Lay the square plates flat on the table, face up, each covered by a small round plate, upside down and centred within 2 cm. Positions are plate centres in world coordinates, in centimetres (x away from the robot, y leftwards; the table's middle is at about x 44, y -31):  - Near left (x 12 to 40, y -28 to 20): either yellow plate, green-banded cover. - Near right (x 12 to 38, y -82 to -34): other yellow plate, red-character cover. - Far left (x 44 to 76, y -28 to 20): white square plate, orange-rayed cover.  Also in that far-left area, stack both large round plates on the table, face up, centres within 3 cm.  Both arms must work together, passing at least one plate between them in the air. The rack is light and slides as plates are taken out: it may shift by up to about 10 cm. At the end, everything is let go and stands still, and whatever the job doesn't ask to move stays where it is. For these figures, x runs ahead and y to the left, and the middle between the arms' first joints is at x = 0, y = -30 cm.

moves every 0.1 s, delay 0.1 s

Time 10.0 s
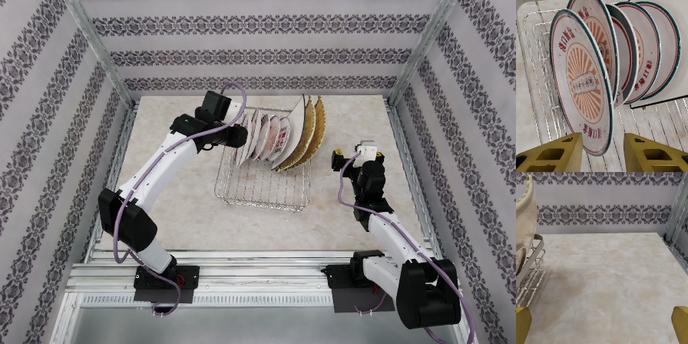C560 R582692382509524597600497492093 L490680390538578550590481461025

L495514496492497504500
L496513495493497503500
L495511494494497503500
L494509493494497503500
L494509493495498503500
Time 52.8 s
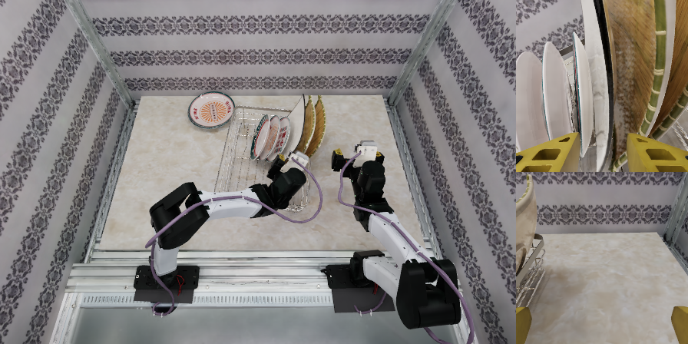C560 R582692382509524597600497492093 L529700381521532593588536468028

L509495516501502496500
L506502519
L503504514
L502502510
L502499508
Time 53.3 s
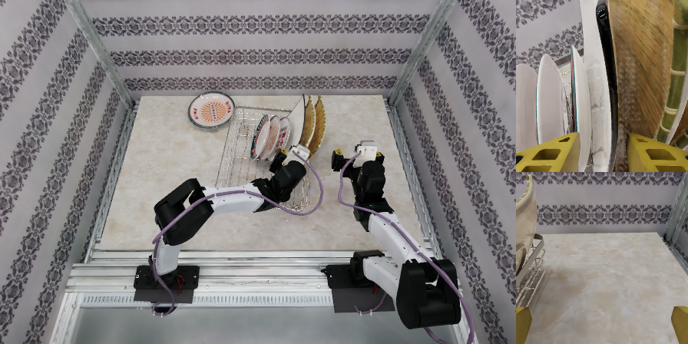C560 R582692382509524597600497492093 L530700387522531592588534467028

L501498509
L500499510
L499500510
L500500510
L501499508
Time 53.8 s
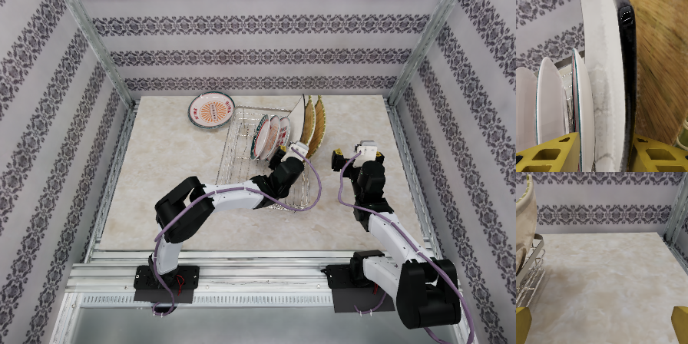C560 R582692382509524597600497492093 L530700390523531592588533467028

L500499506
L500498504
L500498504
L500498504
L500498504
L500498504
L500499504
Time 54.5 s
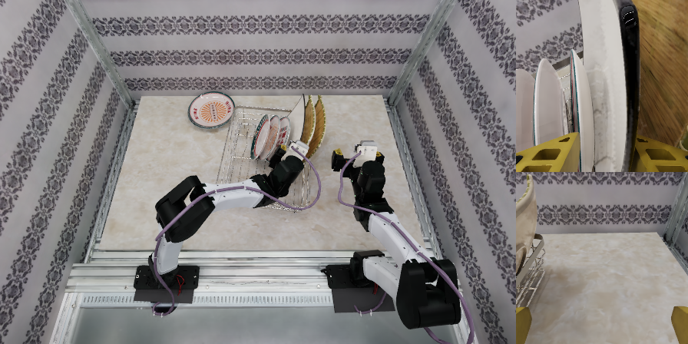C560 R582692382509524597600497492093 L530700391524531592588534466028

L499499503
L499499502
L498499501
L498499501
L499499501501499499490
L499500500501499497490
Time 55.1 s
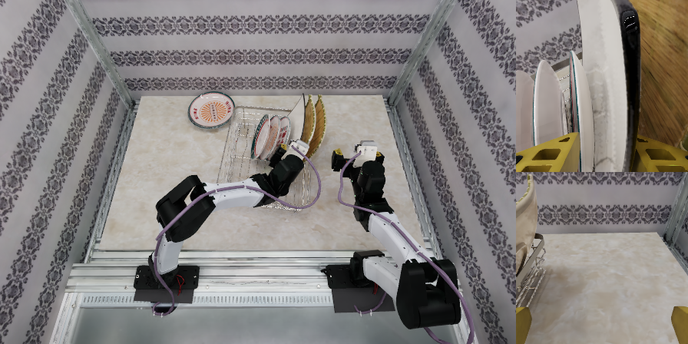C560 R582692382509524597600497492093 L531700391525531592588533466024

L500500498502498496476
L500500496502498494481
L500495495501498495495
L497486495502497497500
L500471495501497496500
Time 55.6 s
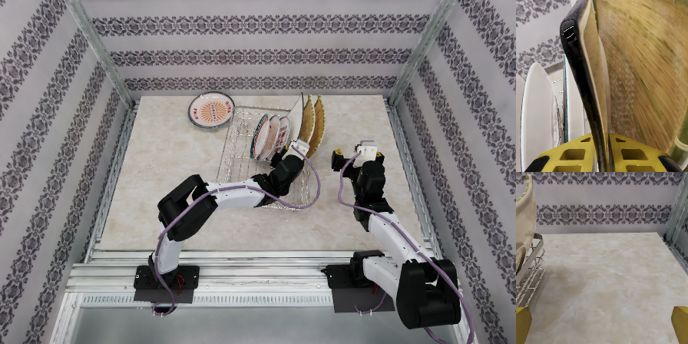C560 R582692382509524597600497492093 L532700392527529592589530465004

L502456495501497495500
L503449494501497494497
L505437493503497492497
L505428490504497491497
L504425488504498491497
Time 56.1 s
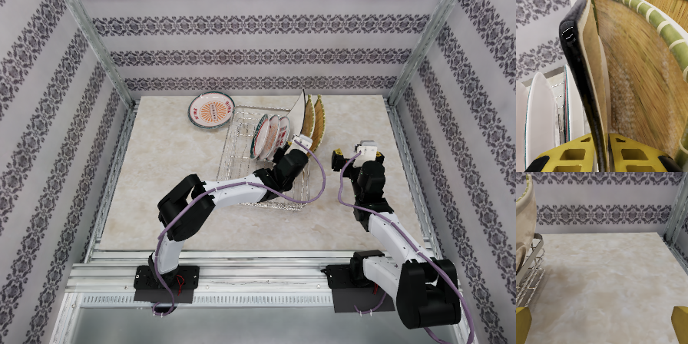C560 R582692382509524597600497492093 L534694393525533591590528465004

L505419485505498491497
L501427486506498492497
L504418482507498491497
L502425483509498493497
L500430483509499493497
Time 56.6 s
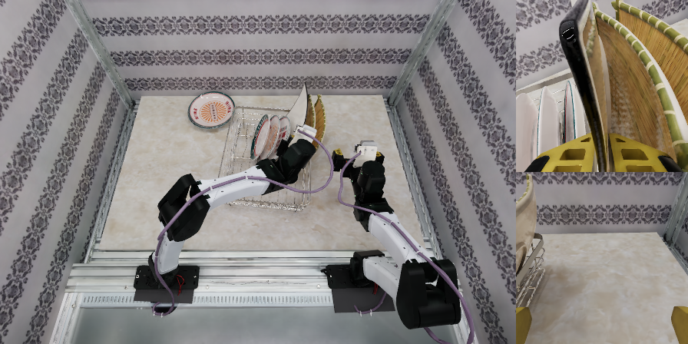C560 R582692382509524597600497492093 L537685393525535590591522466004

L501426481509499494497
L500433481508499494497
L503423479508499492497
L504420477507499491497
L499431480506498493497
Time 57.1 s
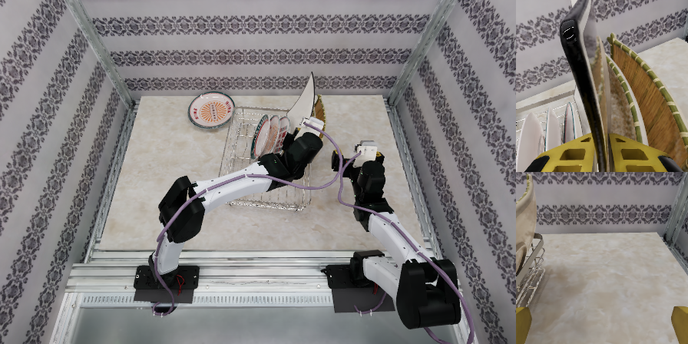C560 R582692382509524597600497492093 L541673391527532591591521466004

L499432480505497493497
L497450481503497495497
L498448480502498496497
L500447480502499496497
L500454482501499497497
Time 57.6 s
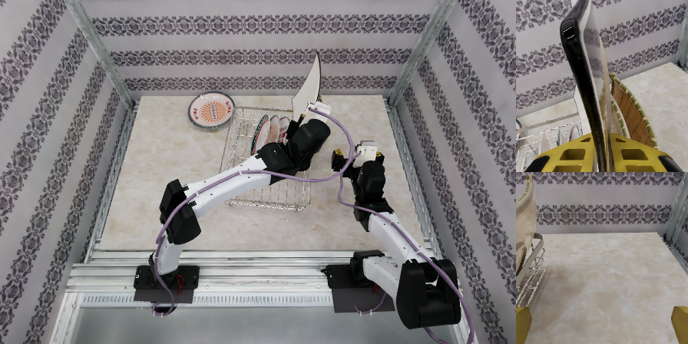C560 R582692382509524597600497492093 L542654388528527592593517467004

L490462486500499500497
L478471490499499505497
L466484496498499509497
L458489500498500510497
L452487503499501510497
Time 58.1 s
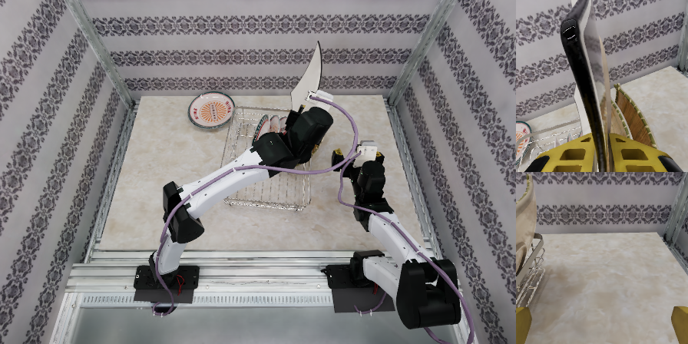C560 R582692382509524597600497492093 L538649389525531592592522467004

L447481501500502509497
L447473498502503507497
L449470496503505506497
L463470492503505503497
L465474493503505504497
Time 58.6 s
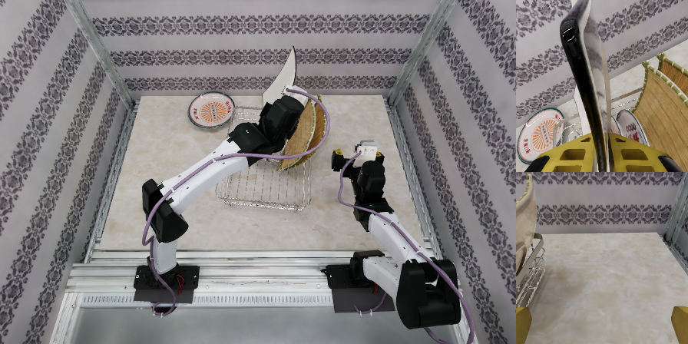C560 R582692382509524597600497492093 L518653397519539590588535467004

L465478495503505505497
L459483496502505507497
L466478495503504505497
L465476495504504505497
L465476494504505505497
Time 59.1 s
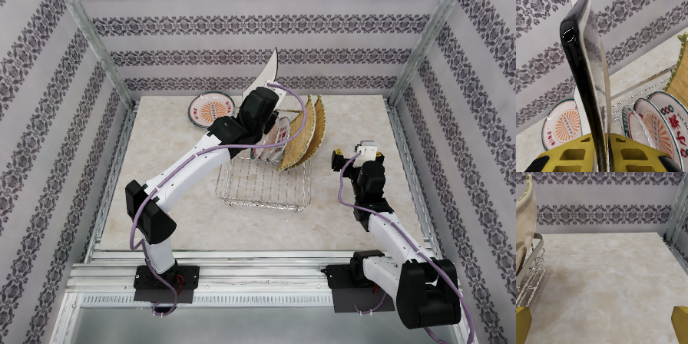C560 R582692382509524597600497492093 L505655402515544588583543464004

L460479495504506506497
L468476494505505504497
L468476495505505505497
L470476495505506505497
L465479497504506507497
